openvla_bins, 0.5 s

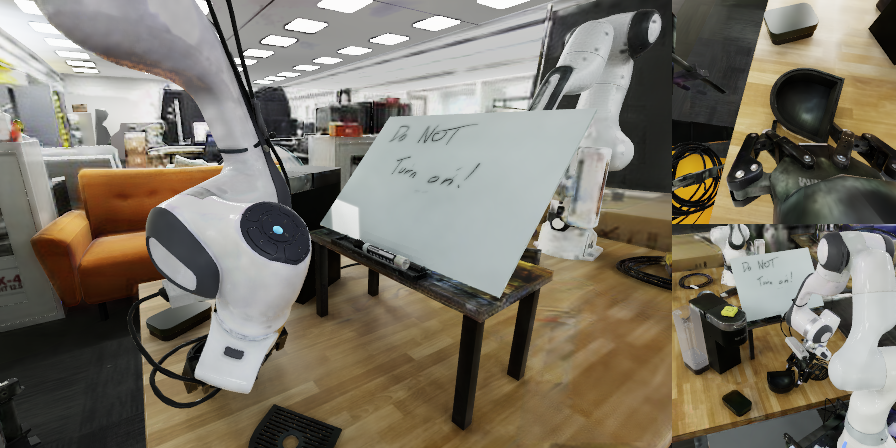R -167 242 534, -32 69 65, 78 -20 60, 87. Camera 405, 0 -96 -28

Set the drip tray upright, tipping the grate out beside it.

128 133 130 128 129 128 255
